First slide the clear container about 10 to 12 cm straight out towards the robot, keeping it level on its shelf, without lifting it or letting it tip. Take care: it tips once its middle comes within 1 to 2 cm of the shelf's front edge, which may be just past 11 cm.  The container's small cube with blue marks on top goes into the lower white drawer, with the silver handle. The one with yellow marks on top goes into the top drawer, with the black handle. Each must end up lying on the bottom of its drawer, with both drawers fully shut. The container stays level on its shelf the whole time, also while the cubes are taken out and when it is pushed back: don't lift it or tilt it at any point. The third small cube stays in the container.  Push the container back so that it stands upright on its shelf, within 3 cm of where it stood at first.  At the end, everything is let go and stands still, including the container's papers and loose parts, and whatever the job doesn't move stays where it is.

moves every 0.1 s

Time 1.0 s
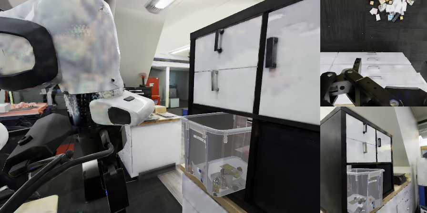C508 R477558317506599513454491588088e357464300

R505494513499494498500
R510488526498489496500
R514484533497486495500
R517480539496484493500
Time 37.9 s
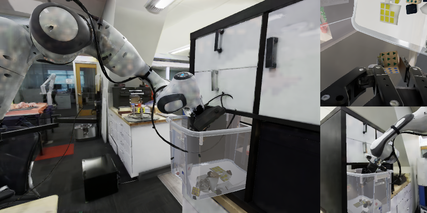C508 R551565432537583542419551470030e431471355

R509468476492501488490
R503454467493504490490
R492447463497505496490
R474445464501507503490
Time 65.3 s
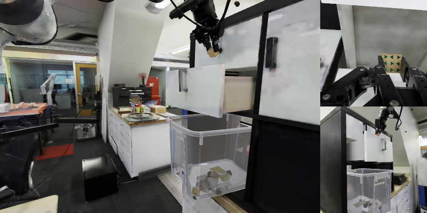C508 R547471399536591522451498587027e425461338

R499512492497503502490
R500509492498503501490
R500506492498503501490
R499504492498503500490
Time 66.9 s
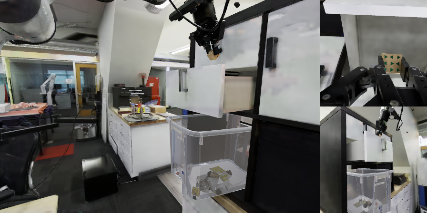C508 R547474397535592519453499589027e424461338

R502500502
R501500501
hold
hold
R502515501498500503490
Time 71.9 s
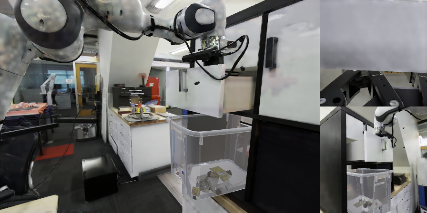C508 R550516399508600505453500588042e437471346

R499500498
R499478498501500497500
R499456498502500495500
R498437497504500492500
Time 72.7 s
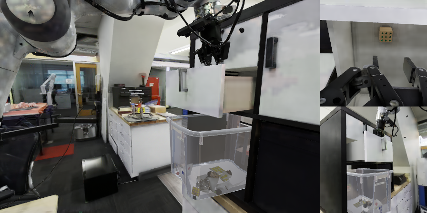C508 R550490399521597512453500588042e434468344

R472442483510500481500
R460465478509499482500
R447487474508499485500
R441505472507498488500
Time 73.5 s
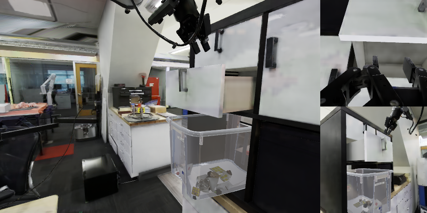C508 R533474386552581527455500589042e396453318

R458550487509498483500
R467550491508498484500
R476555494507498485500
R484554496507498485500
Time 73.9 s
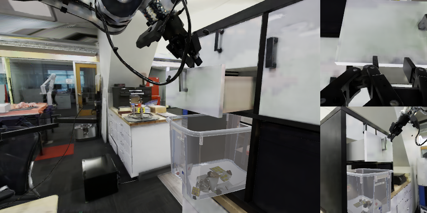C508 R528486385563570534454499589042e384454309

R488546497506499487500
R496539500504499491500
R502531503502499494500
R505519504501499496500
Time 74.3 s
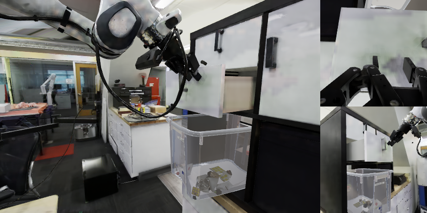C508 R529496386567564536453499588042e383454309

R507512504501499497500
R507507504
R507504505
R509502507
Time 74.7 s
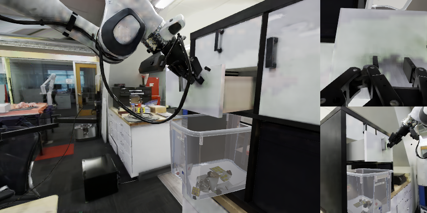C508 R532499386568564536454499589042e386454310

R510501509
R514501511
R519501514
R527501518
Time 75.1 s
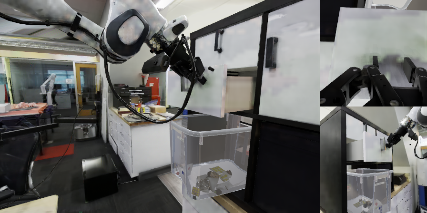C508 R534499388568564536454499589042e389453312

R533501521
R539501525
R544501527500498497500
R547501528500498497500
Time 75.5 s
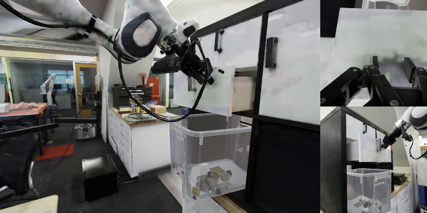C508 R543499393568564536454499589042e397453317

R548501529500498497500
R548501529500499497500
R548501529500499497500
R536501523
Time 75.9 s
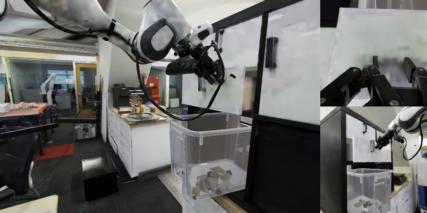C508 R553499398568563537454498589042e406454325

R533501521
R529501519
R527501517
R521501514
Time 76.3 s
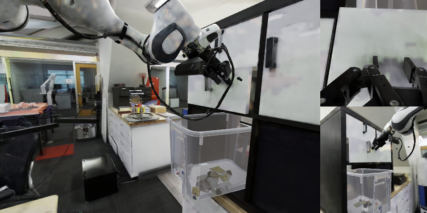C508 R562499403569563536454499589042e413456331

R519501513
R517501511
R515501510
R514501510
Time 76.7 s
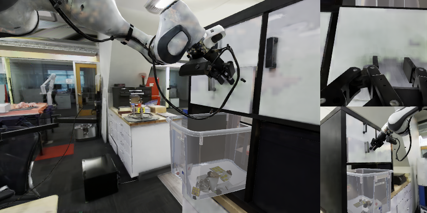C508 R566499405569563536454499589042e416458334

R511501508
R511501508
R511501508
R511501508
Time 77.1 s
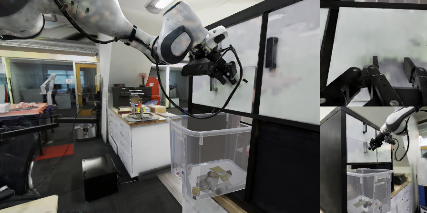C508 R568499407569563536454499589042e418459336

R509501506
R507501505
R504501504
R503501503
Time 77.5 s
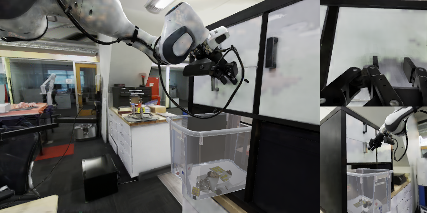C508 R569499408569563536454499589042e420459337

R502501503
R502501503
R502501503
R502501502
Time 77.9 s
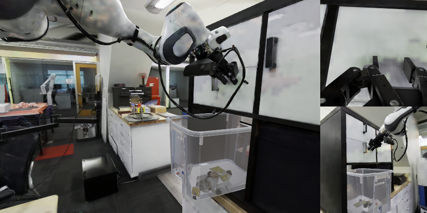C508 R570499408569562537453500588042e420459337

R501501502
R501501502
R489494498501500498500
R476486494502500497500
R465479490503500495500
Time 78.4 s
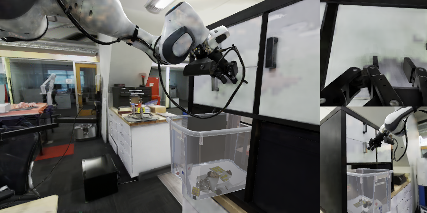C508 R570498408569562537453500588042e420459337

R456463491504500494506
R449453491504500493506
R452443497504500493500
R457439503505500493500
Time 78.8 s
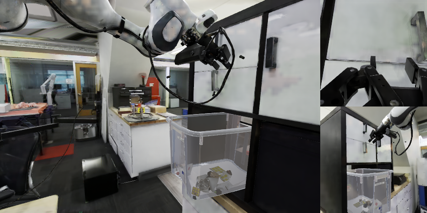C508 R562484409574555539453501588048e412456331

R463439508505500494500
R468441511504500494500
R475441514504501494500
R481440516504501494500
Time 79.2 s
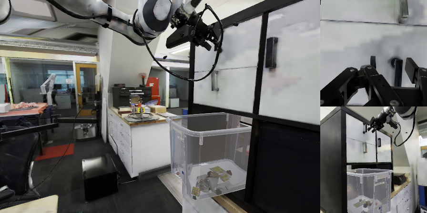C508 R553461414578545543452500588048e407454328

R498464517502501496500
R514487517
R522504514
R524512514
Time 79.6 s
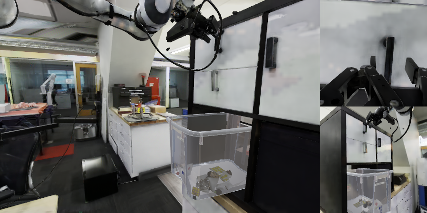C508 R555455419579543544451500587048e409455330

R518509508
R510502502
R504497497
R501495495
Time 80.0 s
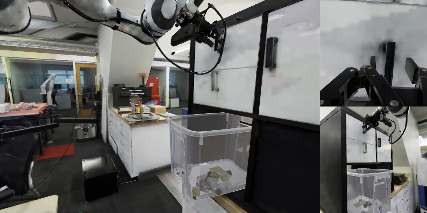C508 R559458422579544543452501588048e413456334

R499496494502501500460
R499498495502501500460
R498499495501501500460
R498499497501501500464
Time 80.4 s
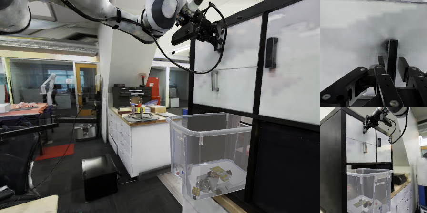C508 R559457421579543543452500588022e413456334

R497499498501500500473
R497500498500500500482
R497500498500500500487
R497500498500500500487
R497500498500500500487
R497500498
R497500498
R497500498
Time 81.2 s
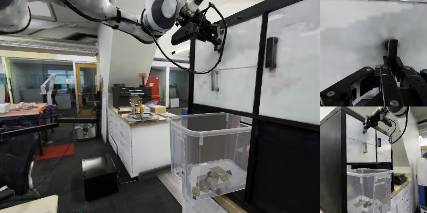C508 R559457421579543543452500588013e413456334

R497500498
R491500494
R484500490
R473500485
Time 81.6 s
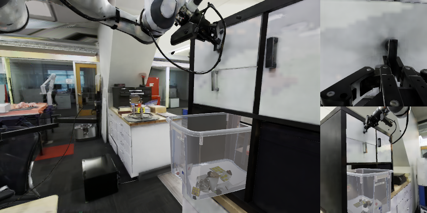C508 R558457420579543543453499588013e411456332

R464500480
R456500475
R450500472
R452500473
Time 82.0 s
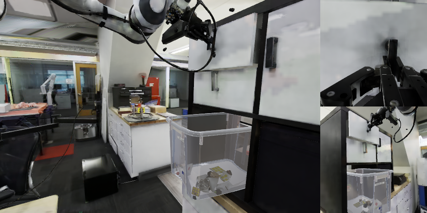C508 R550457416580543543453499588013e405454326

R451500472
R450499472
R449499471
R447499471
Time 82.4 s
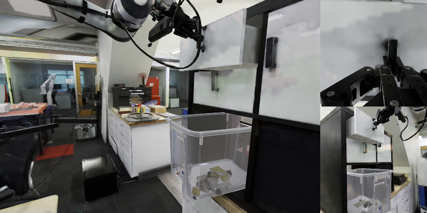C508 R536457408579543544452499588013e393453316

R448499471
R452499473
R464499480
R470499483
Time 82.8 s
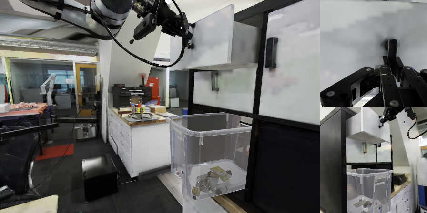C508 R525457402579542544452498588013e383454308

R475499486
R477499487
R480499488
R483499490
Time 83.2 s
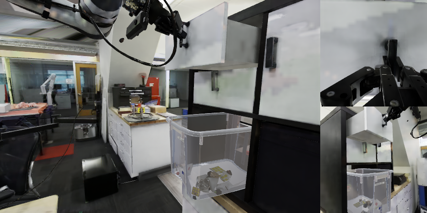C508 R519457399579542545452498588013e378456304

R485499492
R487499492
R488499493
R488499493
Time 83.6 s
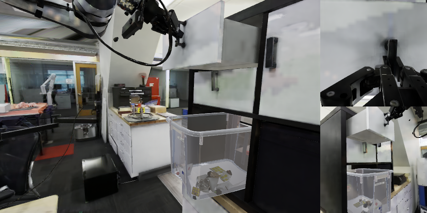C508 R516457398579542545452498587013e375457302

R488499493
R490499494
R492499495
R494499496
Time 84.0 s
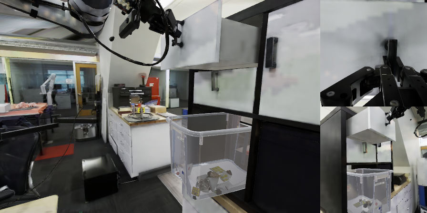C508 R514457397579542545452498587013e374457301

R496499497
R497499498
R497499498
R498499498
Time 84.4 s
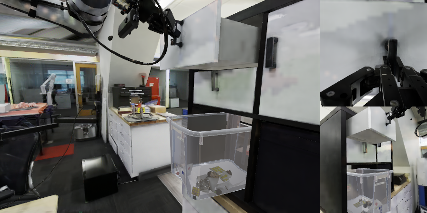C508 R514457396579542544452498588013e373458300

R499499499
hold
hold
R502498501
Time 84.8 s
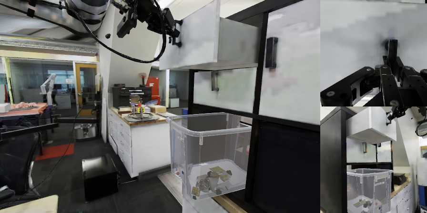C508 R513457396579543543453499588013e372458300

R502498501
R502498501500500500535
R502498501500500500535
R502498501500500500534
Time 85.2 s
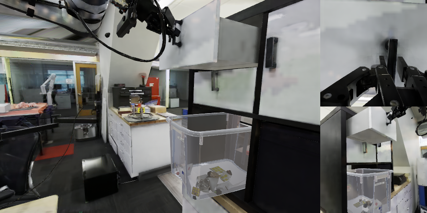C508 R513457396579543543453500588023e372458300

R503499501501500500525
R503501501501500500516
R503501501501500500508
R503501501
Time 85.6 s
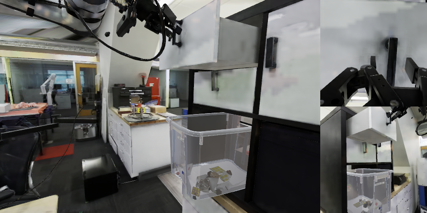C508 R513456396579543543453500588048e372458300

R503501502
R503501502
R502501502
R502499501
R501498501
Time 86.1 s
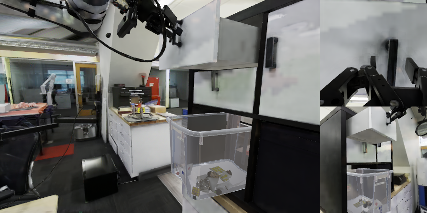C508 R513457396579543543453500588048e372458301

hold
R487500494504503502500
R473501487507506504500
R473501487505505504500
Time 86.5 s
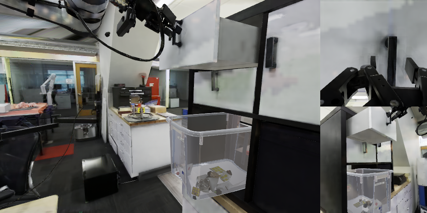C508 R512455395580542542455495589048e371458301

R472515487508508507500
R474528488511512510500
R476540490514515513500
R477545491515516514500
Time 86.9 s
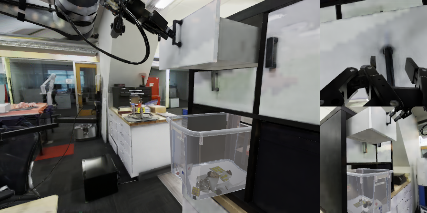C508 R507460393581544539467480592048e364460302

R478545491516516515500
R479544490516517514500
R480543491516517514493
R480543491516517514493
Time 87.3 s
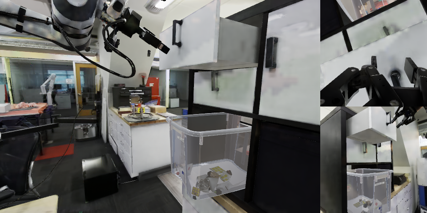C508 R504472393581549534486461591043e359461306

R482542492516517514495
R484542493517518514500
R487541494517518514500
R489541496516518514500
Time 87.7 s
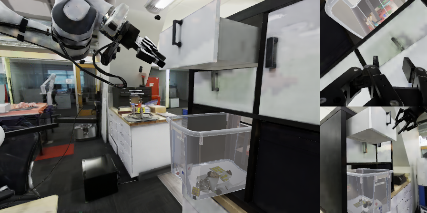C508 R502482393579554530507444583041e355462310

R491540497516518514500
R493540499516518514500
R496540501516518514500
R499541503516518515500
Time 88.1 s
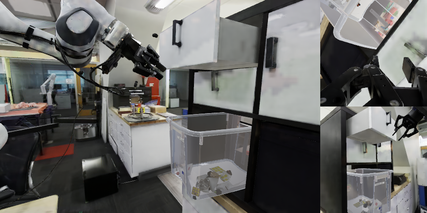C508 R502491393577558527525434571041e354462314

R501541505516517515500
R503540506517517515500
R505539507517517515500
R506538509517518514500
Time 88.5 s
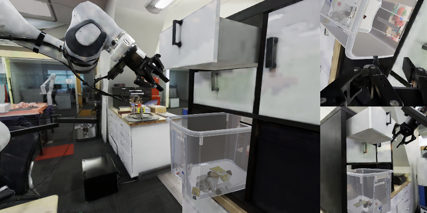C508 R504503396572565525549428549041e358460320

R508537511517518514500
R510535513517517513500
R512534515517517513500
R513533516518517513500
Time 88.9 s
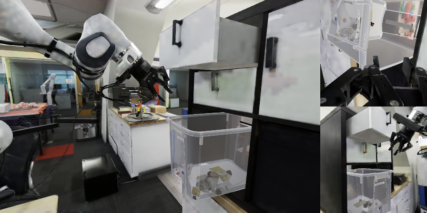C508 R506513398568570524563429530041e363458324

R514534517518517513500
R515534517519517513500
R522534517517515509500
R528533517515514506500
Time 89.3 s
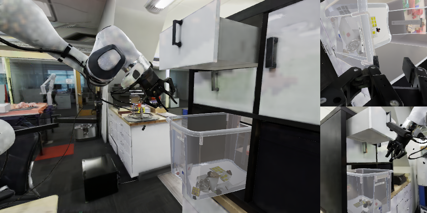C508 R512524402564573526575434503041e373456330

R523525514511510503500
R530515510504504495500
R536506507497499486500
R541502506493499483500
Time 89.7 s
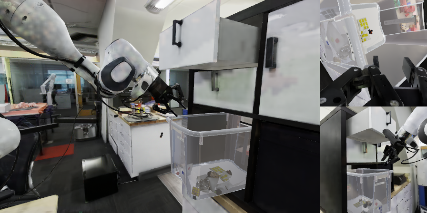C508 R522529405570567526570428497041e382455336

R530504505494500488500
R530503505494501488500
R521501505495501491500
R516501503495501493500
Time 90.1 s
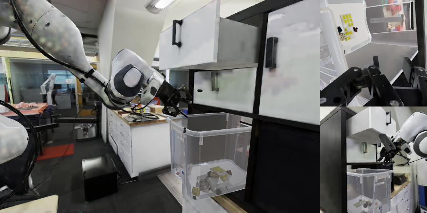C508 R531529406577559524561421499041e388457346

R522505502494503493500
R531507504493506492500
R529508503493506493500
R533514503494508495500
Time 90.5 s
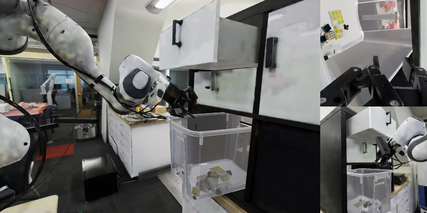C508 R539530408581556520557418500041e393460355

R536517504494509497500
R531516503495508498500
R533519503497509500500
R532521503498509502500
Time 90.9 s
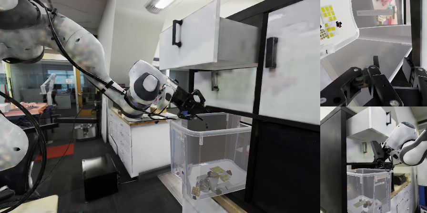C508 R548533410582555515556417497041e399465363

R531521504499509502500
R524518502499508502500
R519519503500507502500
R515521504501506503500
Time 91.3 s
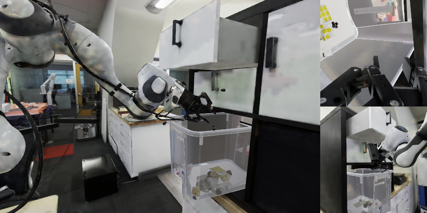C508 R554535411582555513556418493041e404467366

R513522504501505503500
R512521503501505503500
R511520502501505503500
R510519502501504503500
